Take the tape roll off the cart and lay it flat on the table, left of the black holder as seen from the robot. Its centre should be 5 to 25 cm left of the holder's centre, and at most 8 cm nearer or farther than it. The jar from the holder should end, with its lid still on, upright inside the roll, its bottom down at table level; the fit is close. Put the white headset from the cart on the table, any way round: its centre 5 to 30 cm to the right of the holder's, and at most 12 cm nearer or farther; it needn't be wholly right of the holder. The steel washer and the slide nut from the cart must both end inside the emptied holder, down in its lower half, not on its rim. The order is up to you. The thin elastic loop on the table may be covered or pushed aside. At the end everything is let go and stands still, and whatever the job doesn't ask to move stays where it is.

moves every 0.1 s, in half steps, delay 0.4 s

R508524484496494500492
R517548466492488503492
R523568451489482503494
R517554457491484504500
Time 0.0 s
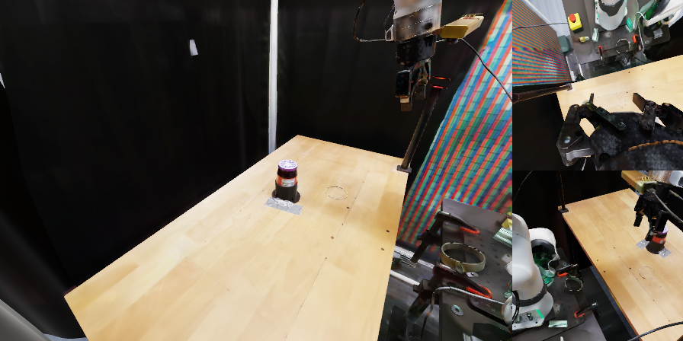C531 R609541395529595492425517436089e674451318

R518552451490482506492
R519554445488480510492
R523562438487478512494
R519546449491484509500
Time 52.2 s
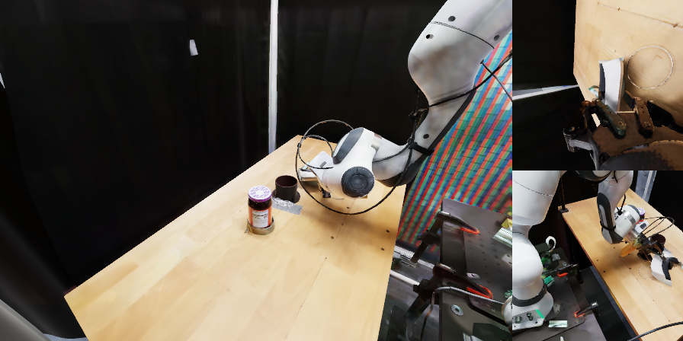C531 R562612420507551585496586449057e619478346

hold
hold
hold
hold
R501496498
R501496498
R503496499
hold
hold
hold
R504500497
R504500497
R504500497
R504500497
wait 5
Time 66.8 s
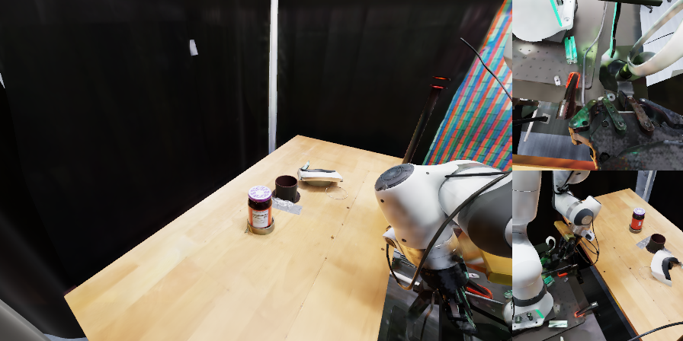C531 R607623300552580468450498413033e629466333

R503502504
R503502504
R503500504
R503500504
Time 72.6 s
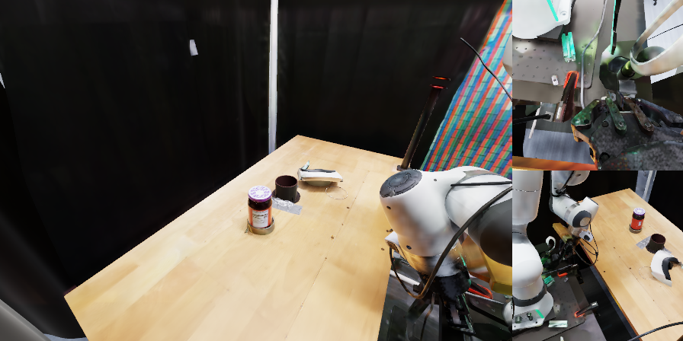C531 R608626300551581471450501413020e628466332

R446410567499500506490
R466436548
R470450554501498503490
R467456564501496503490
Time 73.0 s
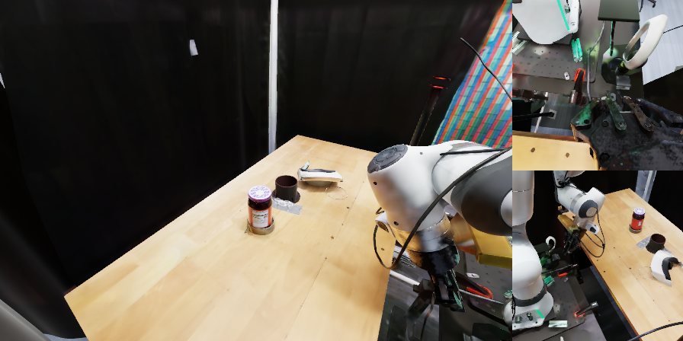C531 R601614307551581472450501413020e635462331

R459456576502496505490
R467460560
R465458563500496504490
R463458564502496505490
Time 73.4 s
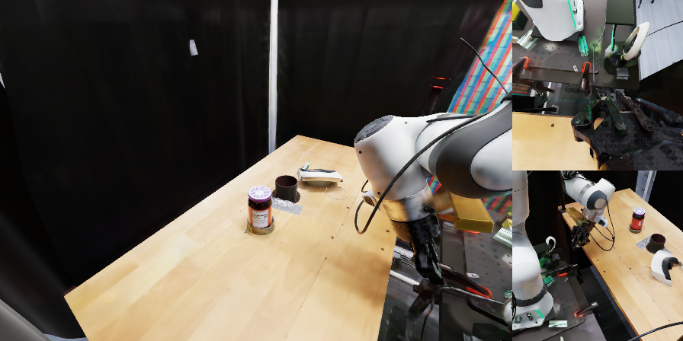C531 R595607315548583472449501414020e640459330

R455456574504496506490
R465460559
R463462560500496504490
R458466564501496507490
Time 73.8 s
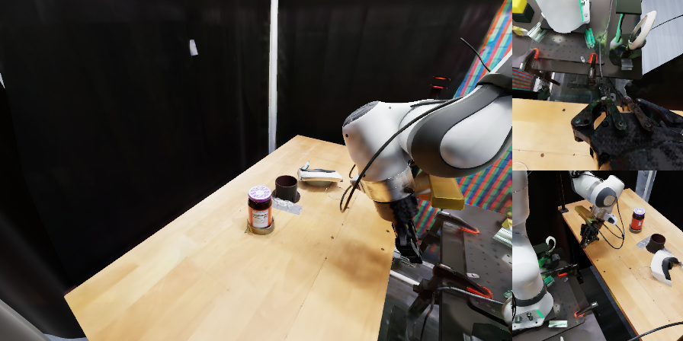C531 R589604325545585474449501414020e640459332

R450466571503496508490
R460472556500496504490
R457476557500496504490
R451478560501496507490
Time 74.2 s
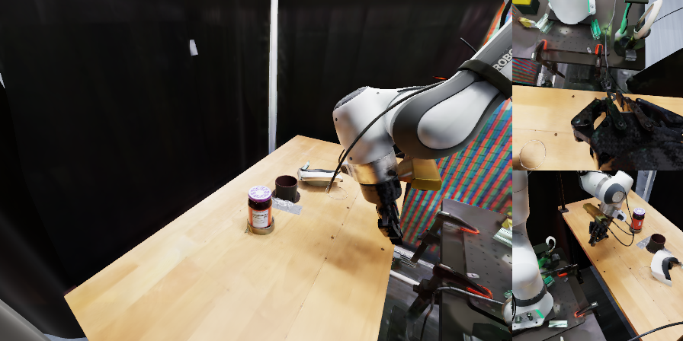C531 R583601335542587476449501414020e641459334

R442478569502496510490
R454480555501498507490
R448482557503498508490
R444486561503496511490
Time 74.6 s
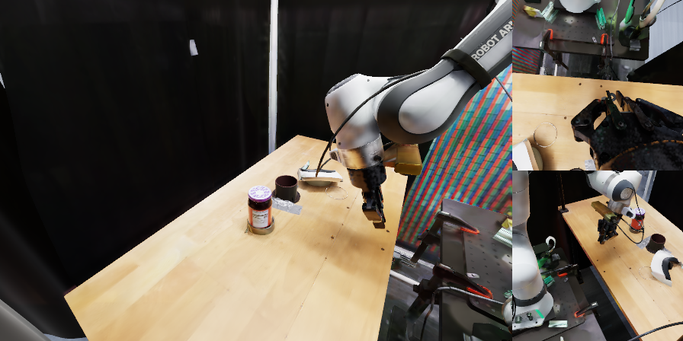C531 R577598345538590479449501414020e640460335

R433486569504496513490
R445488555503496511490
R443490558503496513490
R437490562504496513490
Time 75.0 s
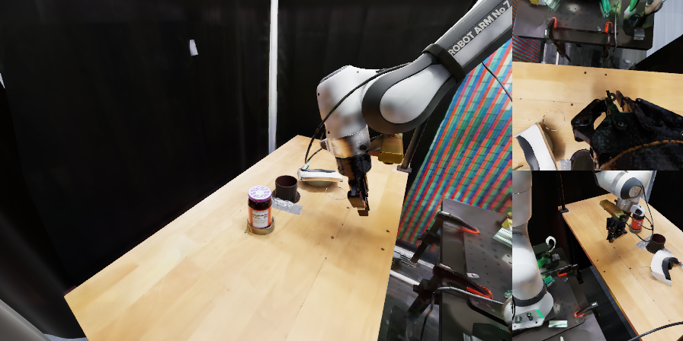C531 R571597354534592481449501414020e639461338

R430488572505496516490
R442488556503496511490
R441490558503496513490
R435490561504496513490
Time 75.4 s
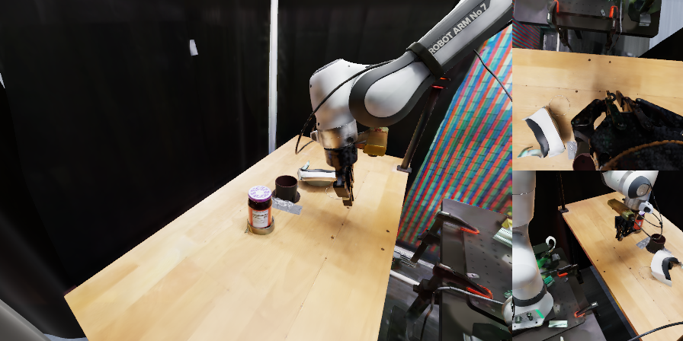C531 R564596363529595484449501414020e637463340

R428490571505496516490
R441490558505496512490
R440490559504496513490
R436488564504496513490
